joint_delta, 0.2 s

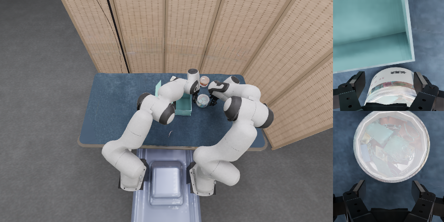R joints -33 30 21 -119 9 145 -146, 577 -336 62, 4 26 -96, 98 -19 -1, 65. L joints -32 51 -3 -79 -15 133 -148, 594 -209 60, -7 -23 -97, 98 -20 -3, 65. Camera -144 12 1230, 46 2 -89, 6 -100 1

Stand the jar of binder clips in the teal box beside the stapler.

R497505505502487508515499 L495516506518483515514500
